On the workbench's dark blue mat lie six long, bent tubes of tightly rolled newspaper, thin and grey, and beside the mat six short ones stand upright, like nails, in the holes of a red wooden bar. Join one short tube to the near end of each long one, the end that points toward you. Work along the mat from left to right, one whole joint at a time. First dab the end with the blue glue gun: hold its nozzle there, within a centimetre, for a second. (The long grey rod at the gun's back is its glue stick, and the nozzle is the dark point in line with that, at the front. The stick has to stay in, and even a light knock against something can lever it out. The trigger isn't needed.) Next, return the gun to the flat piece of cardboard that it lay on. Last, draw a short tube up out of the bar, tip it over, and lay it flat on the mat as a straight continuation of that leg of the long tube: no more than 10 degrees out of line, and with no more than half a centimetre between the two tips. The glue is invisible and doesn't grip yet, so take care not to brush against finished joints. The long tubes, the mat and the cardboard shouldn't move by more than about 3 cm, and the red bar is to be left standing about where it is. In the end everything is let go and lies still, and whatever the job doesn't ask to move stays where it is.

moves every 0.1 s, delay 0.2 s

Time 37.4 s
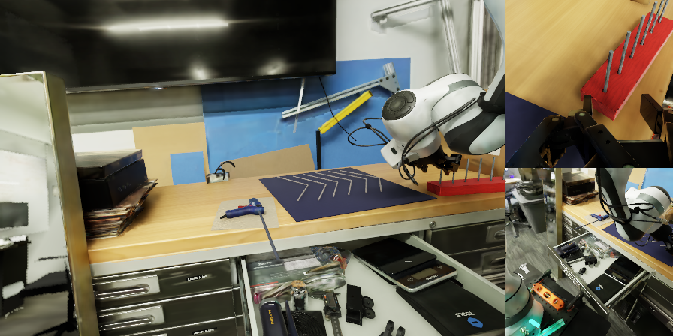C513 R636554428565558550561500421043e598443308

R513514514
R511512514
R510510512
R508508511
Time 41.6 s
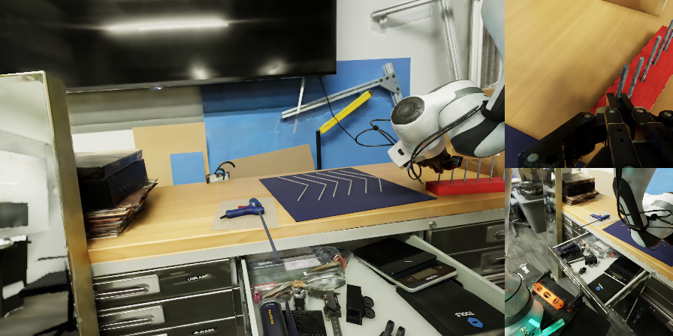C513 R644554438565556552562502422004e601447314

R479470486504507509497
R470481483507510513497
R464493481509513517497
R461501480511515518497
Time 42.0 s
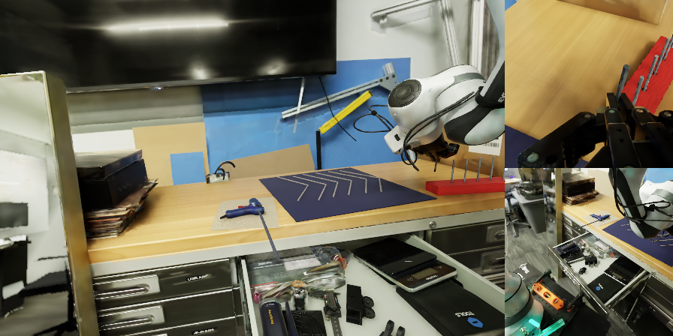C513 R641546439564557552559509419004e600445310

R460503480511516519497
R460502481511517519497
R461501481511518519497
R462500481511518518497
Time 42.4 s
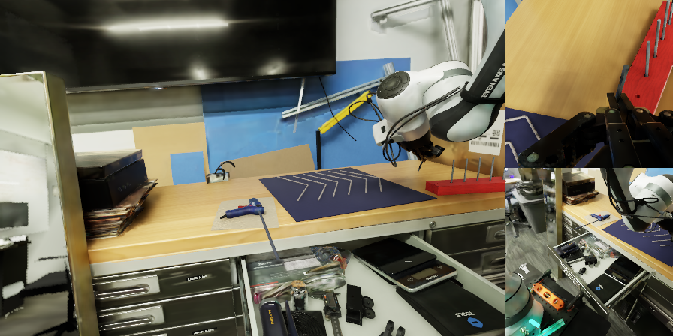C513 R630546438559562552545528415004e598443308

R462500480511518518497
R463500480511519518497
R463500480510519518497
R464499480510520517497
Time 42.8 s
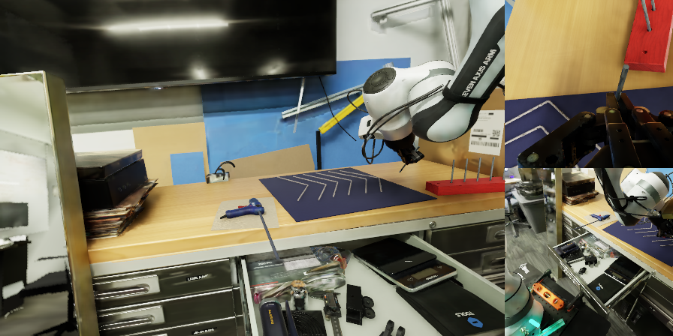C513 R617547437554566552524547415004e596442307

R464499480509520517497
R464500480509520517497
R465500480509520517497
R466500480508521516497
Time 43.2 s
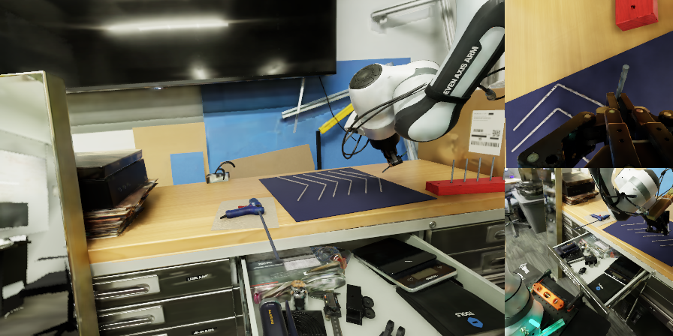C513 R605548436549570552500560420004e594441306

R466500479508521516497
R465500480508521516497
R465500480507521516497
R466500480507521516497
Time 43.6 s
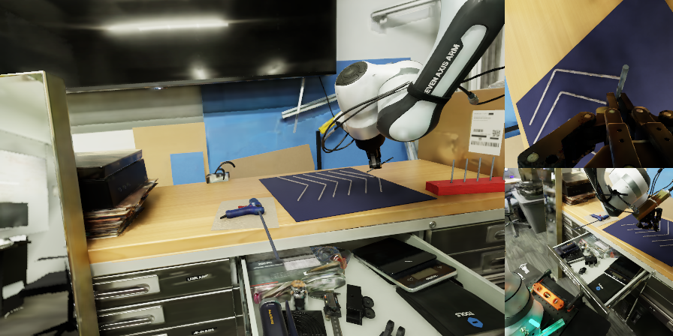C513 R593549435545573551474566429004e591441306

R467500481506522516497
R467500482506522516497
R467500483506522516497
R466499484506522516497
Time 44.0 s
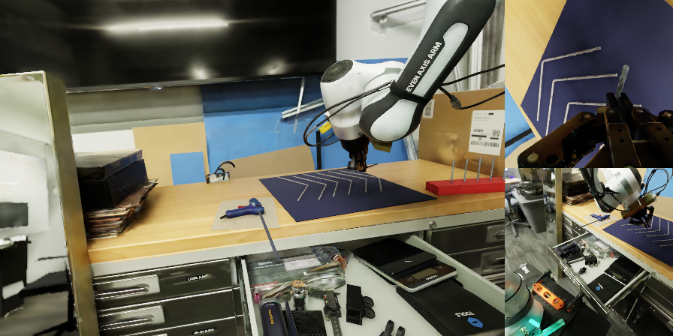C513 R581550433540577550449564443004e589441306

R466499485506522516497
R466499486505522515497
R466500487505522515497
R466501488504522515497
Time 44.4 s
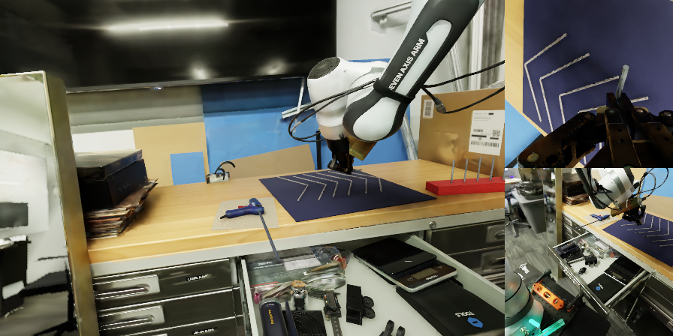C513 R570550431535579550428557460004e587441305

R465503489504522515497
R465505490503522515497
R464506490503522515497
R464507490502523515497
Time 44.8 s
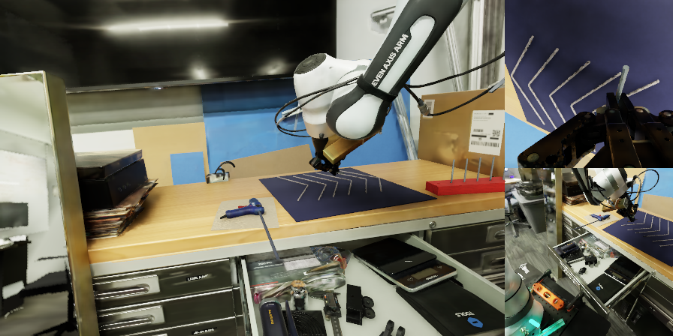C513 R558550429530582549413544481004e585441305

R464507491502523515497
R464507491502523515497
R464507491502522515497
R467507491501521514497
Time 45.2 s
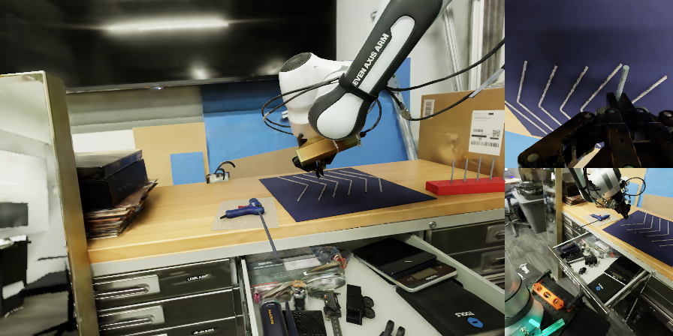C513 R547550428526584548404528502004e582442306

R476506492499517510497
R480505492499515508497
R483505493498513507497
R484505492498512506497
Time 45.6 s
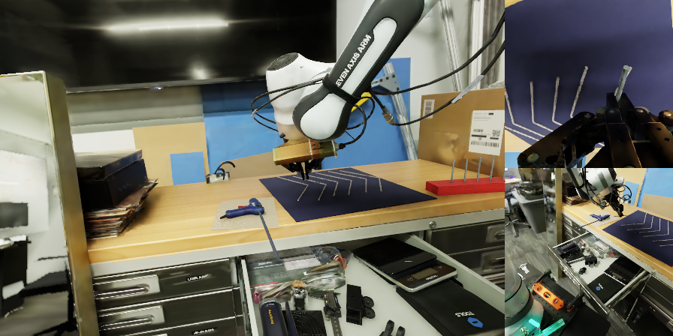C513 R537551428521585548403512521004e580444308

R486505492498510505497
R489505492497508503497
R490505491497507503497
R491505491497507503497
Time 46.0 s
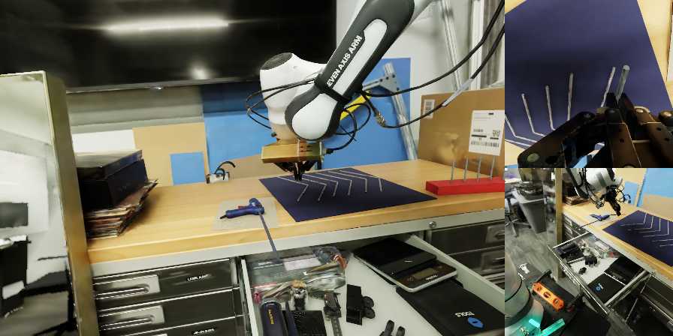C513 R532551428519586547405504530004e578444309

R490505491497507503497
R490505491497507503497
R492505492497506501497
R495505492497504500497
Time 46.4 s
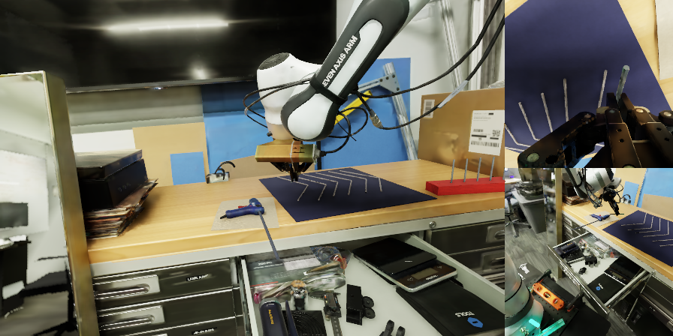C513 R529551427517587547407499536004e578445309

R498505492496503499497
R500504492496502498497
R501504492496502498497
R501504492496502498497
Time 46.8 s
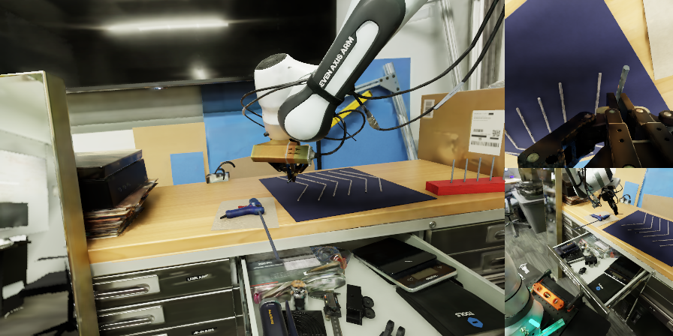C513 R527552427517587547408497538004e577445310

R500503493497501498497
R500502496
R501501498
R502500500
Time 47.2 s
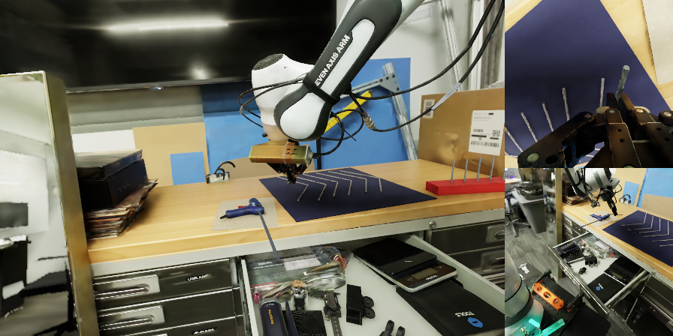C513 R527553425519588544409499540004e577445309

R502500501
hold
hold
hold
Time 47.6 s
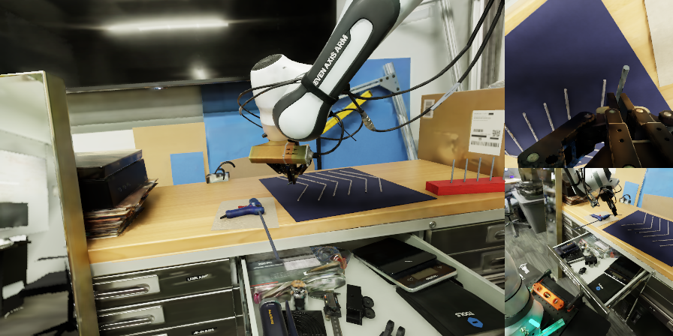C513 R528553425519588543408500540004e576445309

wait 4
R500510500
R500520500499500501497
R500531501
R499535502499500502497
